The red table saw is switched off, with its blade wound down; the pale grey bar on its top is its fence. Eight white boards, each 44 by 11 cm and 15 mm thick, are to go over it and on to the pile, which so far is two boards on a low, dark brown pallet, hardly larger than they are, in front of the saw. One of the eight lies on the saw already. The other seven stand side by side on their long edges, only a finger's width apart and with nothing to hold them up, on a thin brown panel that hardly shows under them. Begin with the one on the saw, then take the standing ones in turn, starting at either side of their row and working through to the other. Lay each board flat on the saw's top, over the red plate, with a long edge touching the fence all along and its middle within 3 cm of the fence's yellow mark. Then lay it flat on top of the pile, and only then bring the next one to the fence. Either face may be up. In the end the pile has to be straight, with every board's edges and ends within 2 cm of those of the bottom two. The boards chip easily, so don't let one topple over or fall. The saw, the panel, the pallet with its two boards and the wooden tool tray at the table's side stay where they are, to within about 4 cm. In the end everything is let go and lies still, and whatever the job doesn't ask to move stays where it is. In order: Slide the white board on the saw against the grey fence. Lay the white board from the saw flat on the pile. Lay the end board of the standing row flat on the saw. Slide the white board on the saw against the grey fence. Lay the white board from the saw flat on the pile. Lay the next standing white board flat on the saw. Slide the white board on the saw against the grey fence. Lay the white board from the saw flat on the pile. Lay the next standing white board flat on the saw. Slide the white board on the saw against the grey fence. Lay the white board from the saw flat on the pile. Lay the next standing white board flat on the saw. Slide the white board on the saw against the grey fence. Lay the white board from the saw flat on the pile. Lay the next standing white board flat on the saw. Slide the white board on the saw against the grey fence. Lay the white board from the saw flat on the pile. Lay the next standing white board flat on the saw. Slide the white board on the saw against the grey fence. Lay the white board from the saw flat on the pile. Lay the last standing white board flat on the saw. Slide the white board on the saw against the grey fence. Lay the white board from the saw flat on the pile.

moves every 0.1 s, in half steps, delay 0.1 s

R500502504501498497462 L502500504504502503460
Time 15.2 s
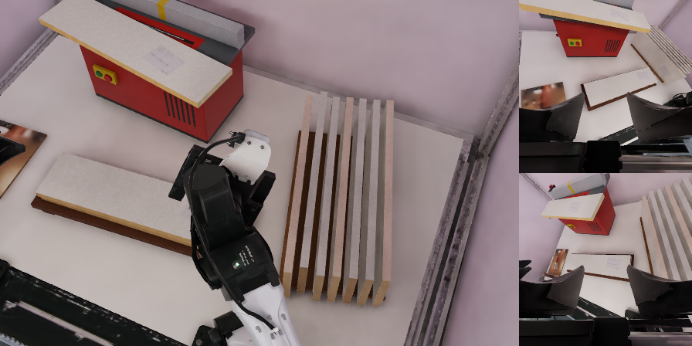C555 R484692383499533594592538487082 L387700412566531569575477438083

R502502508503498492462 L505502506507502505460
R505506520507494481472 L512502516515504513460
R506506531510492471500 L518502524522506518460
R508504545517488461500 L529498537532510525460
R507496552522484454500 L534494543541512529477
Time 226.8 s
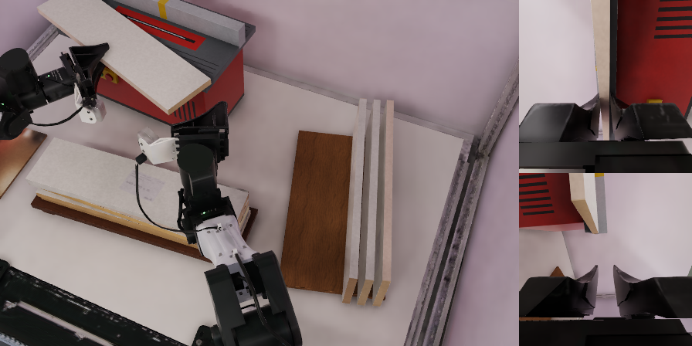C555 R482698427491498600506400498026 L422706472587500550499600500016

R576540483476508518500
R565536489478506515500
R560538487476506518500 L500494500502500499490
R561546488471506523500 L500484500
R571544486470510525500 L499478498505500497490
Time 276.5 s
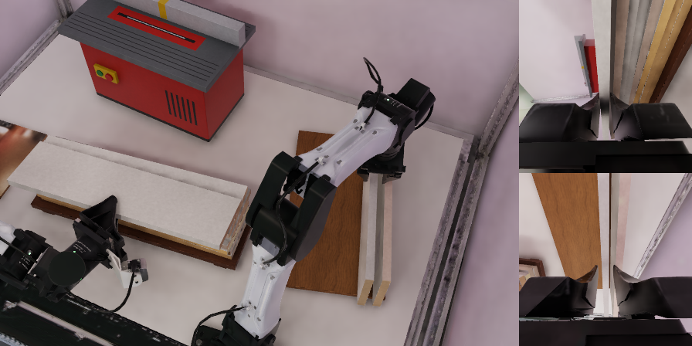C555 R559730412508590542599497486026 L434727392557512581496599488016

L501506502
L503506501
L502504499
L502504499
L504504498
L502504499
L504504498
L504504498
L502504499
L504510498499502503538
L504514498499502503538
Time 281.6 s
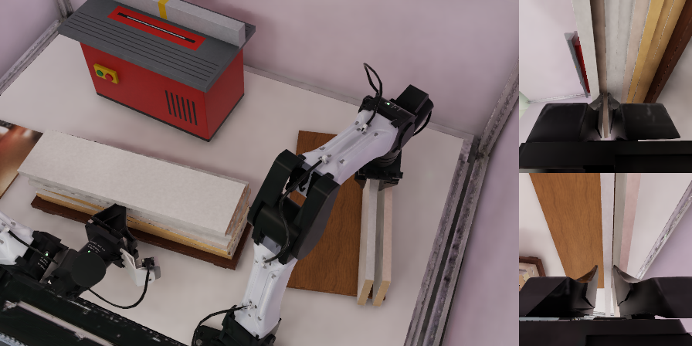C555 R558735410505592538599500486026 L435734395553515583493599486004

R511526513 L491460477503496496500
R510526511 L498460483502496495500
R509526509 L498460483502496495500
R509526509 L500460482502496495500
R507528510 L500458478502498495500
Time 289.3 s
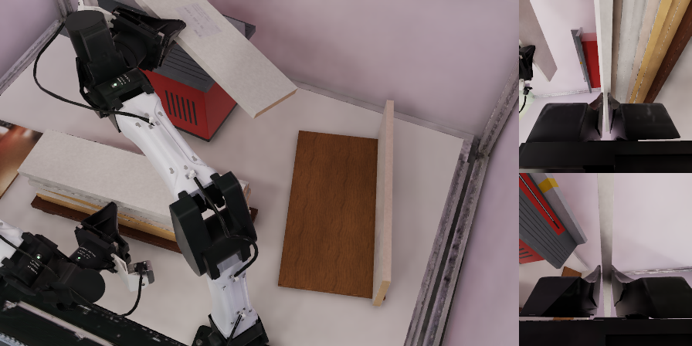C555 R462664446532511594532405501015 L434728390551514585495599487004

R455424522533490500490
R450420524533488500490
R449412527536486501490
R440406531538484502490
R454408520538486504490
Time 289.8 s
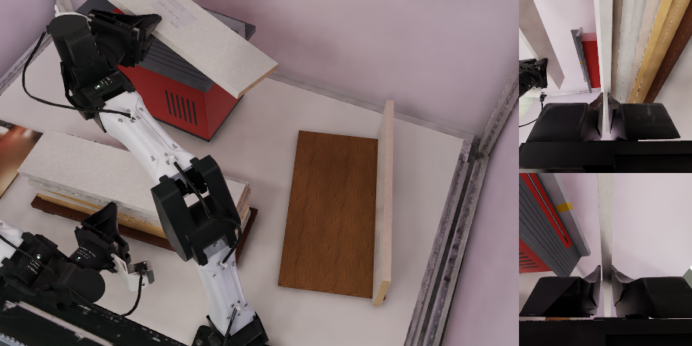C555 R449667454524507597522402502015 L434728390551514585495599487004

R450420522536486505490
R451426523536486505490
R446426530538486504490
R444440531536486505490
R444452527536486505490
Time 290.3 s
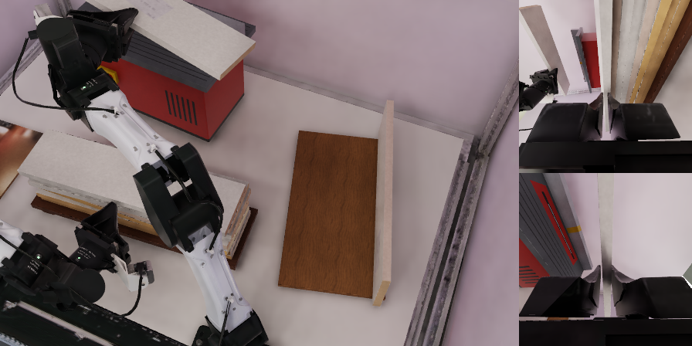C555 R437673463516503599514401501015 L434728390551514585495599487004

R464438513536488510490
R479438503535492512490
R494438496536494516490
R502444490537498518490
R504466489535498517490
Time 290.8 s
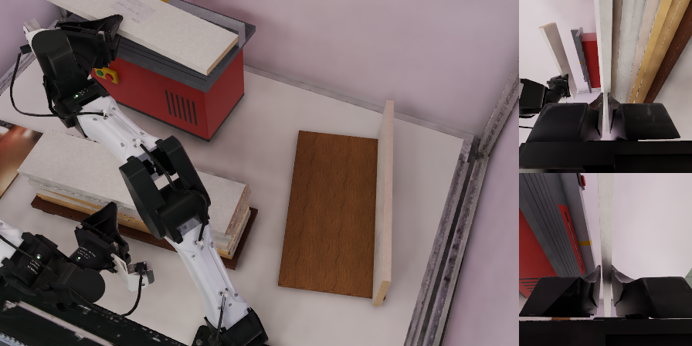C555 R430680467511501599509400500015 L434728390551514585495599487004

R504482489528498513490
R503486492528498513490
R501486493526498512490
R501484493526498512490
R498490492521498507490
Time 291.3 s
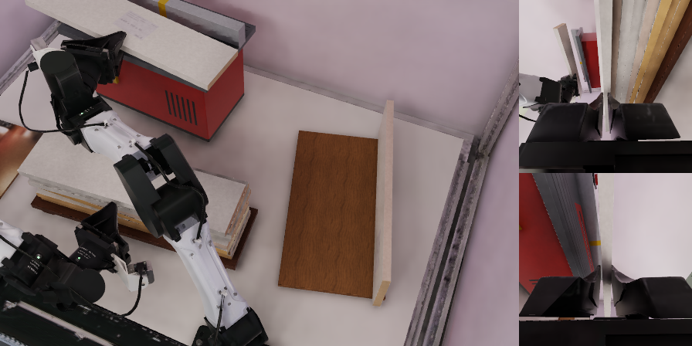C555 R430693468511501599507400500015 L434728390551514585495599487004

R497494493520496504490
R496502495516496501490
R494508496513496498490
R496502495511496499490
R496498495511496499490
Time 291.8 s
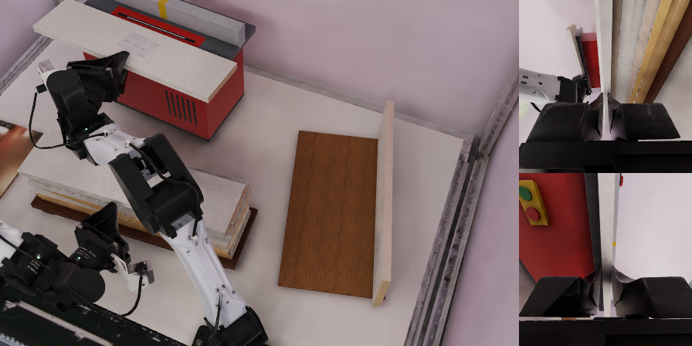C555 R429704468510504599501400504015 L434728390551514585495599487004

R497504495508496498490
R497510495505498497490
R497508495
R498506496
R497506495504496500536
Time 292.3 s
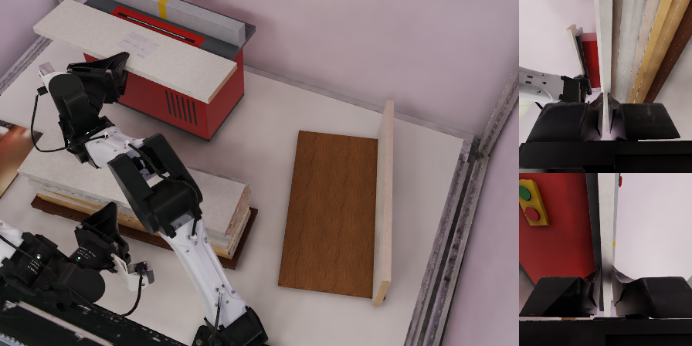C555 R429705468510502599500400502015 L434728390551514585495599487004

R497506495503496501536
R497506495503496501532
R496500497
R496500497
R496496497
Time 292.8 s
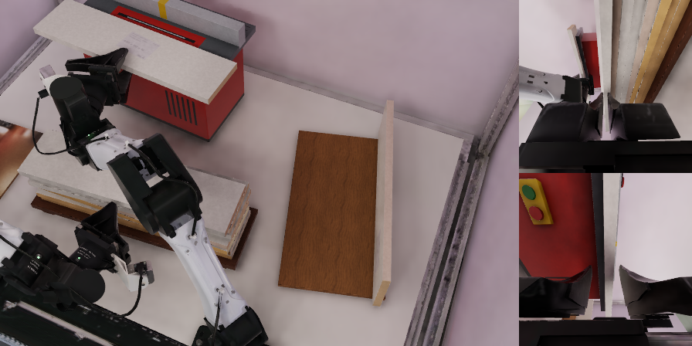C555 R429706468509502600500400502050 L434728390551514585495599487004

R499496498
R496492491503502501500
R491488486
R484488476500504500500
R483488473500506500500
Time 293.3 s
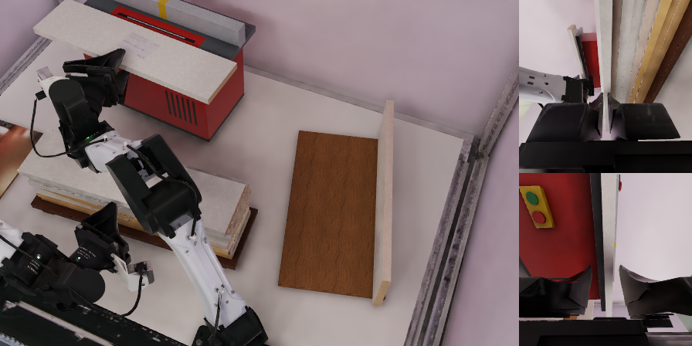C555 R426706466507501600500400501050 L434728390551514585495599487004

R489486472500510500500
R498484477500512500500
R504484480500512500500
R509484487500510500500
R507484488500510500500
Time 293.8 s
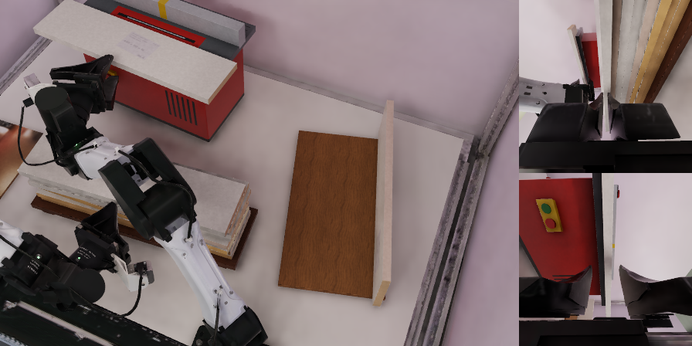C555 R422706462508501600500400501050 L434728390551514585495599487004

R506484486500510500500
R503484483500510500500
R504484485500508500500
R506484490500508500500
R511484495500508500500
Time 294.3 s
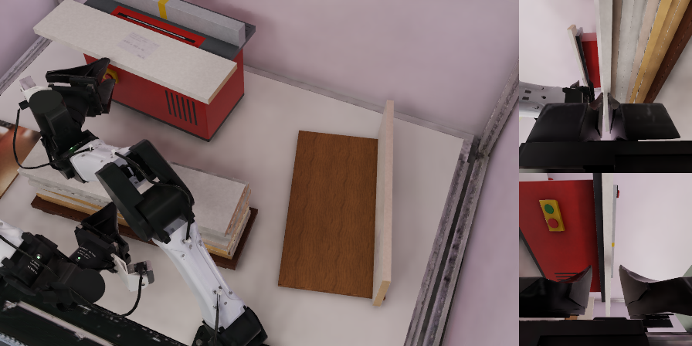C555 R421706460508501600500400501050 L434728390551514585495599487004

R514484498500508500460
R514484498500508500460
R513484498499508503461
R511484499501506502488
R509484500
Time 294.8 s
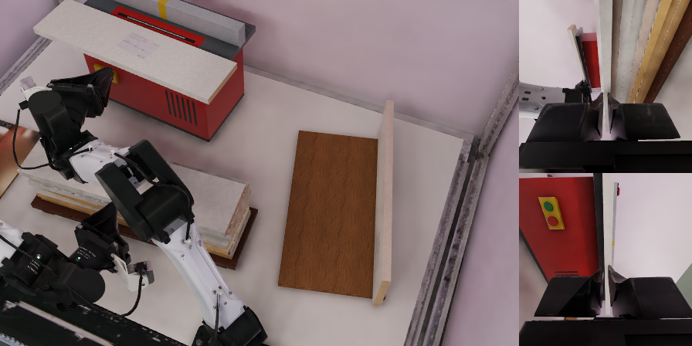C555 R422706460511501599499400502000 L434728390551514585495599487004

R504482500
R504482500
R503482501
R503486501
R503488501
